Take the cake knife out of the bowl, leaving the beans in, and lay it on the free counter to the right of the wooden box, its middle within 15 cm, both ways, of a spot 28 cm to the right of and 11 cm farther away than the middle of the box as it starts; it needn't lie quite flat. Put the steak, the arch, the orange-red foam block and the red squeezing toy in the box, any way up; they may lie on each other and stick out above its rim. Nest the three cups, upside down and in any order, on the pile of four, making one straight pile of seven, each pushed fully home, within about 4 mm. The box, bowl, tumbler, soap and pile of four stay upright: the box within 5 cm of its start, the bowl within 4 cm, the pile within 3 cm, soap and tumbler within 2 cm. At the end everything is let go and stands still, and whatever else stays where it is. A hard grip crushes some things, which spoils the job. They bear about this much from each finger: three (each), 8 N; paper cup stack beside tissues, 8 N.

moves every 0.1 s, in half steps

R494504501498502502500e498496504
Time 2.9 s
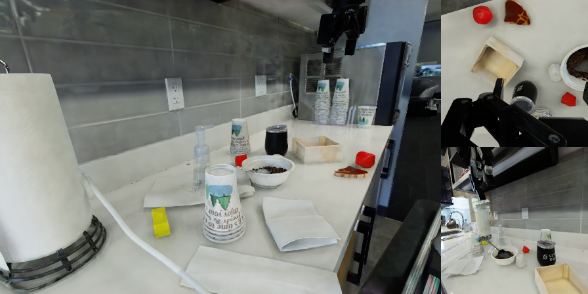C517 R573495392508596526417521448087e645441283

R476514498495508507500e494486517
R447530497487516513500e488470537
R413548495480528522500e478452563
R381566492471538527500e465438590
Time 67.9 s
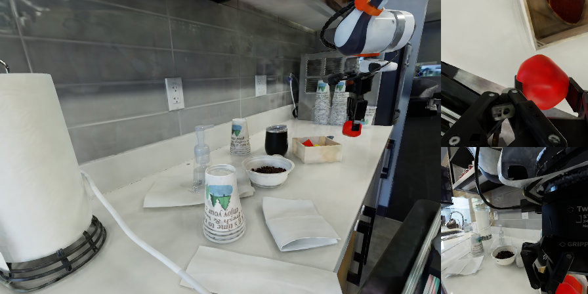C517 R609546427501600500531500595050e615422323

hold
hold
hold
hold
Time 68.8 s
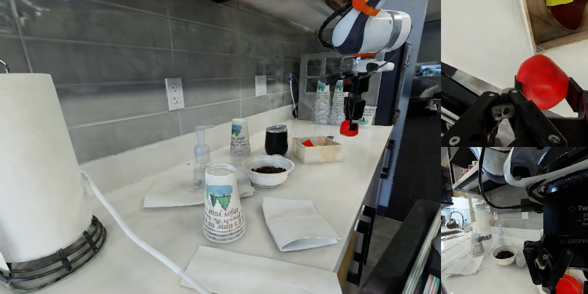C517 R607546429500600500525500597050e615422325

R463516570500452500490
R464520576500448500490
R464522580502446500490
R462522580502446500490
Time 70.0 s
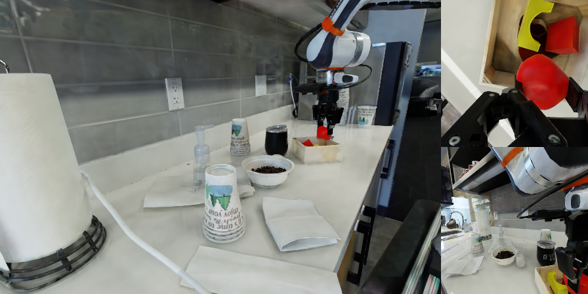C517 R595554447499600498479502598050e612426349

R501540510506492497490
R501556510506492497490
R503568508506492497490
R505562506506492497490
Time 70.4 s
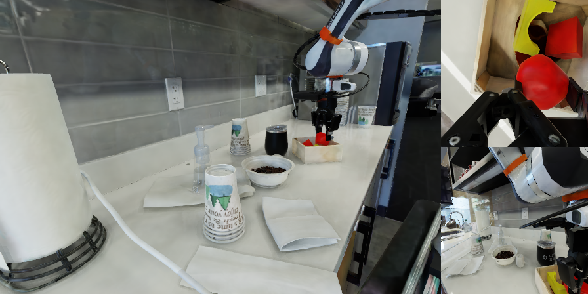C517 R595561448499600498479502598050e611427354

R504554504506494497490
R504532502506494497490
R504516502506494497490
R504504502506494497518
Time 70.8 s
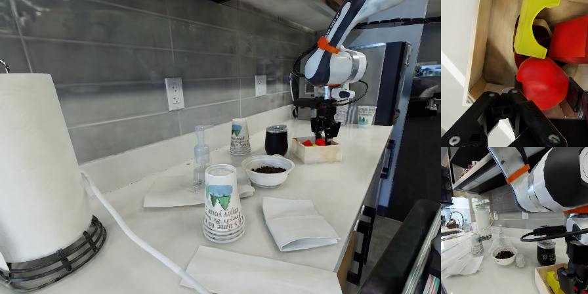C517 R595567448499600497479503598050e611429358

R504502502506494497518
R504502502506494497518
R504502502506494497511
R504464500506494499500
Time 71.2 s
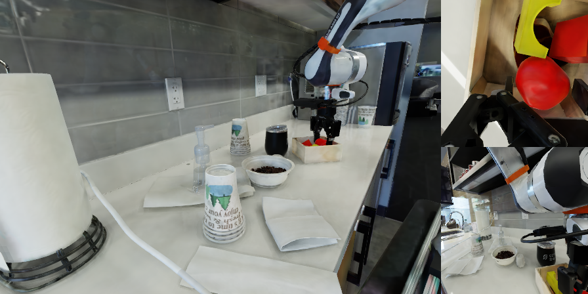C517 R595567449500600498478502598067e611428357

R504424498504496500500
R506392479502496500521
R510372459500496500521
R517376426500496500519
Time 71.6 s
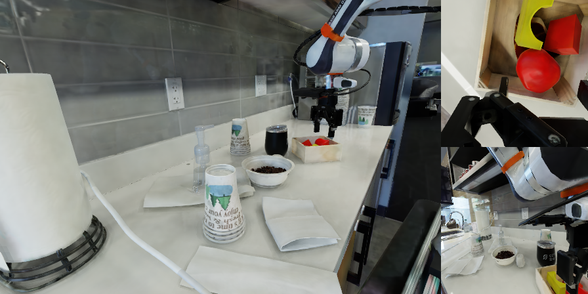C517 R595555448500600500477500597083e612426349

R522392399500498500509
R519428408
R515458430
R509480455
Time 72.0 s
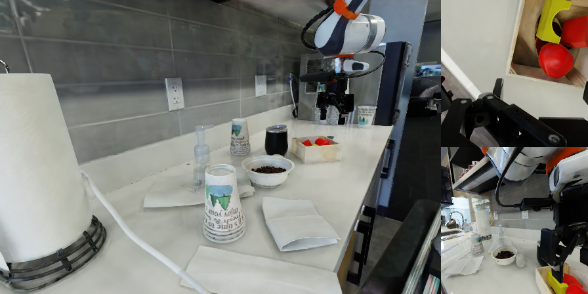C517 R597544439501600502477498597088e614423334

R505492471
R504496481
R503496488
R499494492
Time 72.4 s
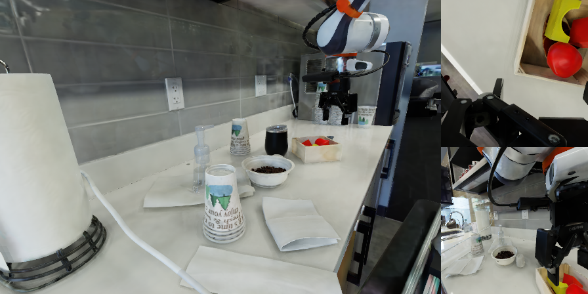C517 R598544437501600501476500597088e614422332

R498494496
R496494498
R498498500
R498500500
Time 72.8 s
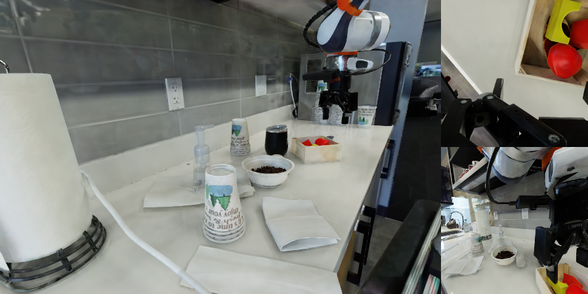C517 R598544436500600500476500597088e614422331

hold
hold
R494500501500496500500e500500502
R474500499500484500500e498500502
R443498496502468500500e498500500
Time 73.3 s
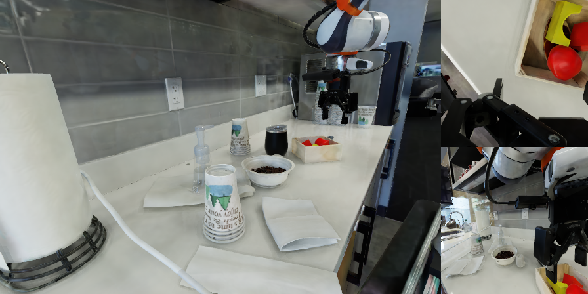C517 R596544436500600500472500596088e614422331

R406496488504450502500e498500496
R371494479508432501500e499500494
R342492470510414503500e499500490
R321490456514400503500e501500488
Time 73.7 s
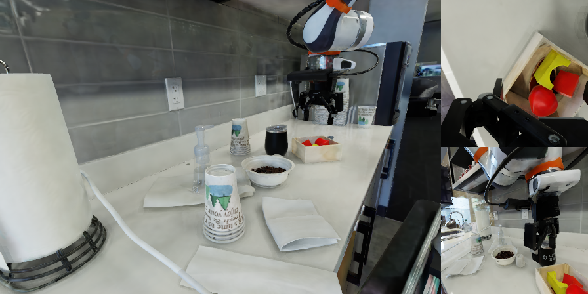C517 R578543432499600502440498580088e613422330

R307490437517388504500e503500488
R296490416517378504500e507500485
R294490392519368504500e509500487
R296488372519364506500e511500487
